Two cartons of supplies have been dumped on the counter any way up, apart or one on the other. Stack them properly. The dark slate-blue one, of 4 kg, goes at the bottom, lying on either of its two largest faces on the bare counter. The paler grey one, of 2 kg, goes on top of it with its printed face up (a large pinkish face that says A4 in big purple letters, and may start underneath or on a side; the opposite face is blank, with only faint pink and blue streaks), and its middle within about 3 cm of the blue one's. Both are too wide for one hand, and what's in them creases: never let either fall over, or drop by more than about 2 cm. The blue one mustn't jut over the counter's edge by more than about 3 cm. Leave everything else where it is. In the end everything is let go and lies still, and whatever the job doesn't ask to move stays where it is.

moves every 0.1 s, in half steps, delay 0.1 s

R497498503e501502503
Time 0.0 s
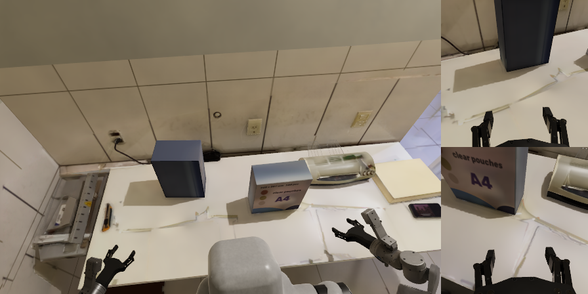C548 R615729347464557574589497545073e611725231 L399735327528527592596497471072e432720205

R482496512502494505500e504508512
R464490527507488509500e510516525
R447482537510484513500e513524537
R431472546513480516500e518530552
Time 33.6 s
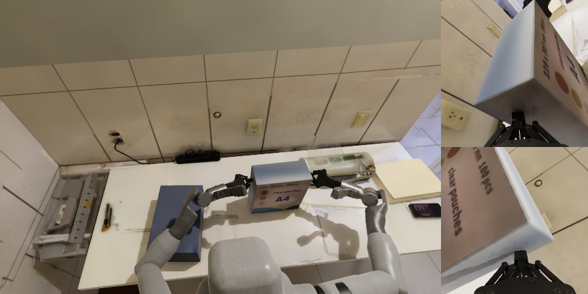C548 R592721405415505552524416548000e631718294 L532722398586520547525564428000e425737310

R469488492506492502500 L533480470502510494500
R469478490506492502500 L529470470502510494500
R466466489506492502500 L523460468502508494500
R464456488506492502500e498504499 L521452469504508495500
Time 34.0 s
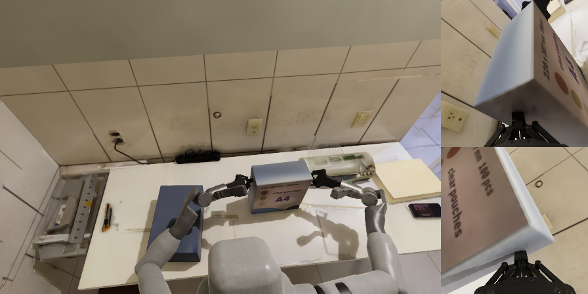C548 R592721405415506552524416548000e631718294 L532722398586520546524564427000e425737310

R463448485507492503500e498506499 L517444472507508494500
R462446487509492504500 L516442474505508493500
R461452485507490503500 L515444473505508493500
R461450485507490503500 L516444474507508494500
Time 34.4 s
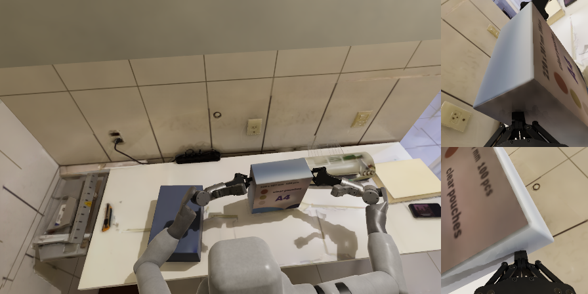C548 R590716404415506552524416548000e632718293 L531717396586520546524564427000e424736311

R465454486507492503500 L518452475506506496500
R459456484509490504500 L512458470504506495500
R452458481507490503500 L505460465504506495500
R448458480507490503500 L500460466504506495500
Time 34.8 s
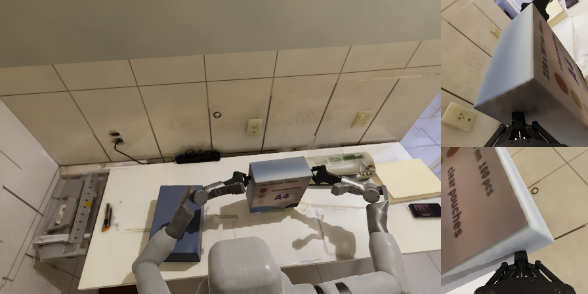C548 R588712404414506551523415548000e632716293 L529712395586520547525564428000e423734311

R449458478507488503500 L500464466504506495500
R449462478506488502500 L500466466502506494500
R449460476506490502500 L500464468502506494500
R453462477507490505500 L505466470504506495500
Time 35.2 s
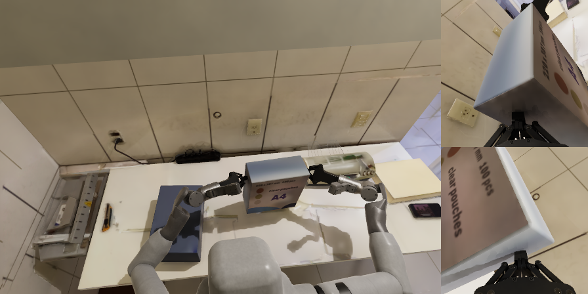C548 R584708402413506549522416549000e633715292 L524709393585520548526564428000e419734309

R453464477507490505500 L503470469504506495500
R451464477507488505500 L500470468504506495500
R447462475507488503500 L498468467503506497500
R447462475507490503500 L497468469503504497500
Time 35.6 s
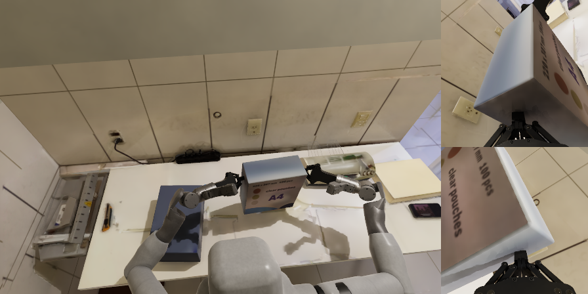C548 R579706400412505547521416549000e633715291 L520706390585520549527564428000e417733307

R448462473507490503500 L497468469504504495500
R448464473506488502500 L498470467502506494500
R454468476506488502500 L501472470502506494500
R454464476507488503500 L500472472503506497500
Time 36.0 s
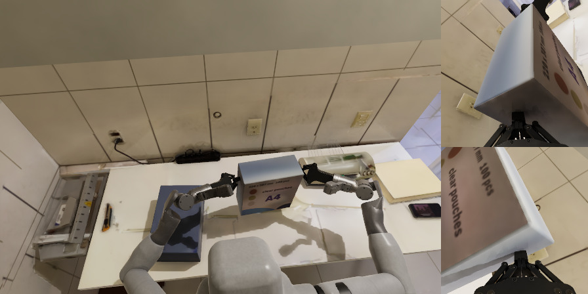C548 R575703399411505546520416550000e634714291 L516703388584519550528564428000e414733305

R450462474507490505500 L498472471503504497500
R449460471505490504500 L496470471503504497500
R449462471506488502500 L495470468504504495500
R449462471507488503500 L495470468504506495500
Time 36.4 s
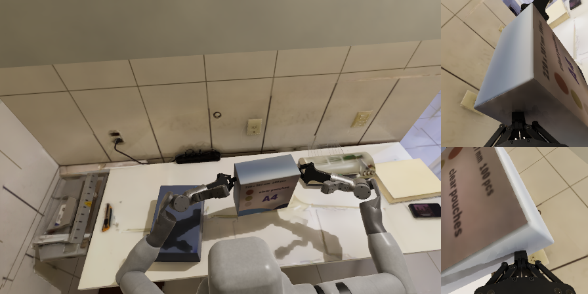C548 R570700397410505544519416550000e634714291 L512701386584520551529564429000e411732302

R449462471507488505500 L495472470503504497500
R455464472507490505500 L499474474503504497500
R455464472505490504500 L500476472503506497500
R453464471506488502500 L496476471503506497500
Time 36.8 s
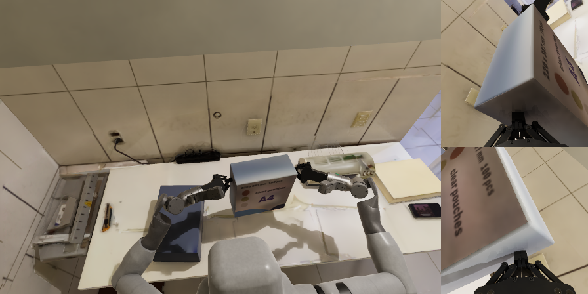C548 R566698396409505542519416550000e634713291 L507698383583519552530564429000e408731300

R450462470507488503500 L494474472
R450462470507488505500 L494472472503504497500
R450462470507488505500 L494474472
R451462470505490504500 L494474472503504497500
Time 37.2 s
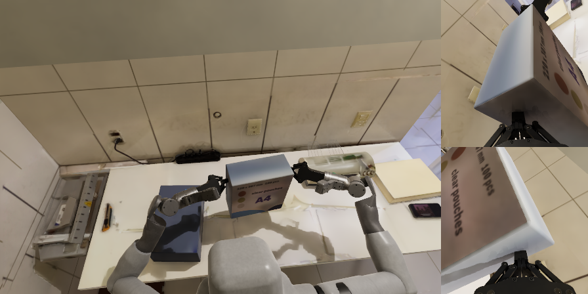C548 R561695394408506540517415551000e634713292 L503695381583519553530564429000e406730297

R455464472505490504500 L497478475
R456464470507488505500 L498478473503504497500
R454462469507488505500 L496476473501504496500
R452462468505490504500 L493474474501502498500
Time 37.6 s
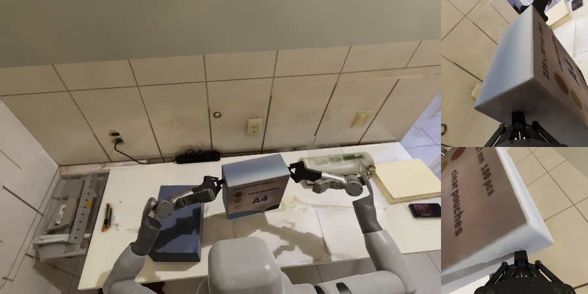C548 R557692392408505538516416551000e634713293 L499693378582519554531564430000e403729294

R450462468505490504500 L491476473
R451462466507488505500 L491476473505504498500
R453464467507488505500 L491476473503504497500
R458466471505490504500 L497480475
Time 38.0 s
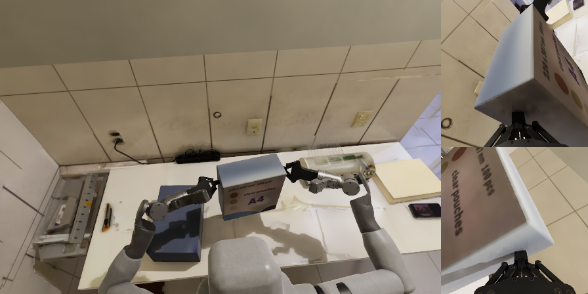C548 R553690391407505536515416551000e634713294 L495690376581519555532564430000e401728292

R458466471505490504500 L496480477
R455464467507488505500 L494480476503504499500
R453464467507488505500 L490478475
R453464467505488504500 L490478475503502497500
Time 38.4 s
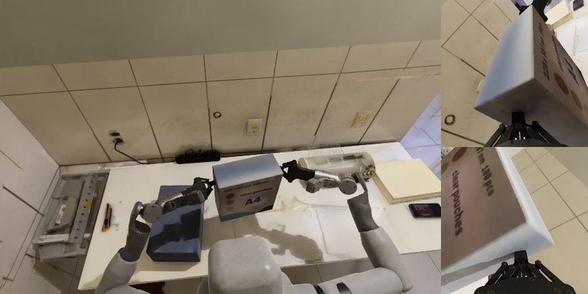C548 R548687389406505534514416552000e633713296 L490688374581519555533563430000e399726289

R453466467505488504500 L490478475
R454466465505488504500 L490478475503502499500
R457468466505490504500 L493482478
R457472466507490505500 L493486478
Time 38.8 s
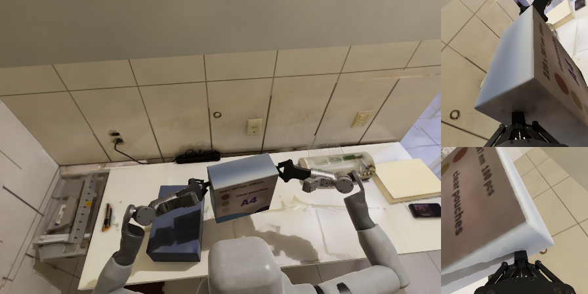C548 R543684387405505532513416552000e632713298 L486685371580519557534563431000e397725286

R453474467507488505500 L490488475503502499500
R451476466505488504500 L489488474
R452474464506488502500 L489488474
R452474462506488502500 L489488474503502499500
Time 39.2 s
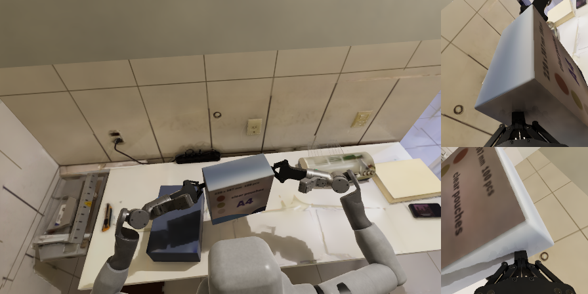C548 R539683386405505530512416553000e631714300 L482684369579519558535563431000e396725282

R452474462505488504500 L489488474
R460478465505490504500 L494490476
R457478466505490504500 L493492478
R455480465505490504500 L490494475503502499500
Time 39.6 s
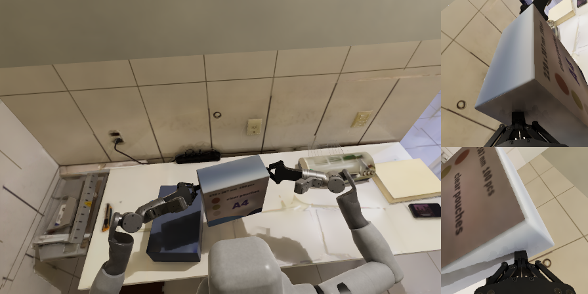C548 R534682384404505528511416553000e630715302 L477683366578519559536563431000e395725278

R452480462505488504500 L486494475
R452480462506488502500 L489494474
R452480464506488502500 L489494474
R452480462505488504500 L488494476503502499500
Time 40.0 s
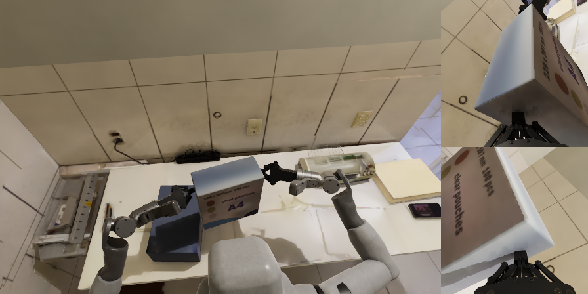C548 R528682382403505525509416553000e628716304 L472683363577520560537563432000e395727273

R461482463505490504500 L493494480
R461482463507490505500 L493494478e499500476
R456482464505488504500 L490496477503502499500e498500471
R452482462505488504500 L487496478
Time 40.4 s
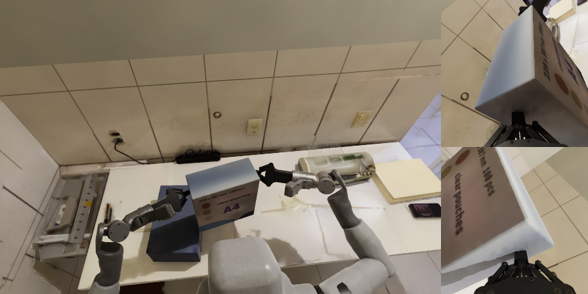C548 R524682380403505524509416553000e627717306 L468682361577519561538563432000e396728270

R453480460505488504500 L488498476
R453480460505488504500 L488496476503502499500
R451480460505488504500 L485496479
R461480461505490504500 L494496483e496492473
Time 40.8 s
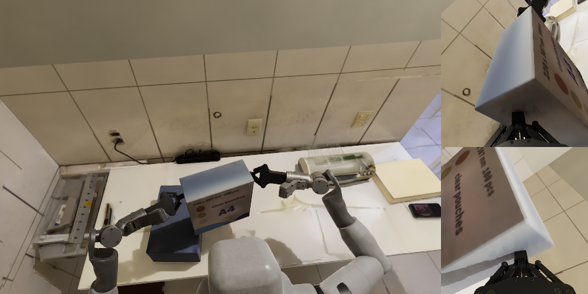C548 R518682378402505521507416554000e625718309 L462683357576519562539563433000e397730265

R461480461505490504500 L494496483502502501500e493488469
R456480459505488504500 L488498480
R452482458505486504500 L487496478503502499500
R453480456505488504500 L487494478503500499500
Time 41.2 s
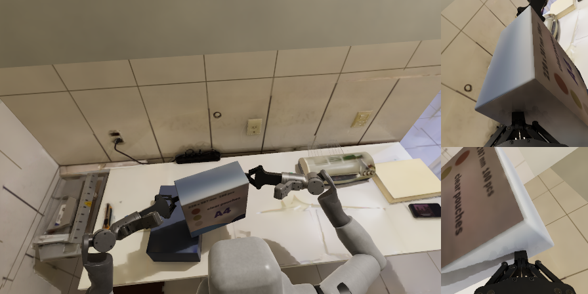C548 R513682376402505519506416554000e623719311 L458683355575520563539563433000e396729261

R453480456505488504500 L486496480e498492467
R453480456506486507500 L486496480e495486464
R462480459504488506500 L493498484
R462482459505488504500 L496498483500502500500
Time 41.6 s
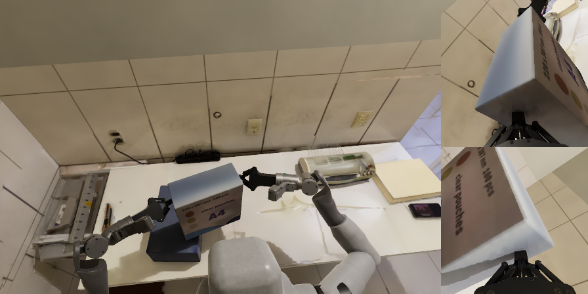C548 R508682375402505517505416554000e620720313 L453682352574519564540564434000e397729256

R458480458505488504500 L493496478
R453480456505488504500 L489494479e500490468
R454480454505488504500 L486496480503502499500e497486463
R454480452505486504500 L486498482
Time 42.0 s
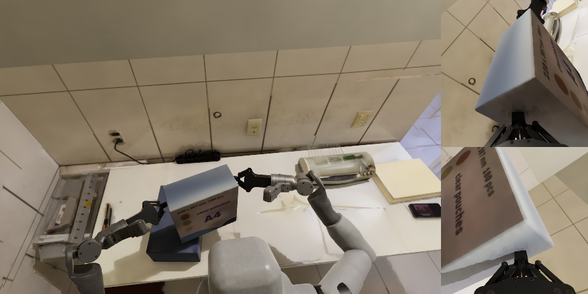C548 R503682373401505515504416554000e618721316 L449682349574519565541563435000e398729253

R454480454504486506500 L488498480500502500500
R463480458504488506500 L498494484
R463482458505488504500 L498496484503502499500e499484470
R459482456505488504500 L493496480e500480461
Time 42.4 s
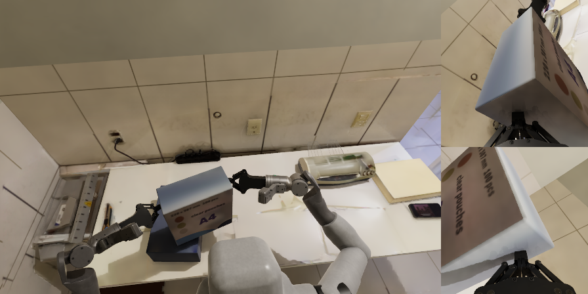C548 R498682371401505512503416554000e615722319 L444682347573519566542563435000e398729249

R454480454505488504500 L488498482
R455480455505488504500 L490496481502502501500
R456478453504486506500 L491494479
R454480452504486506500 L490494481e501482470
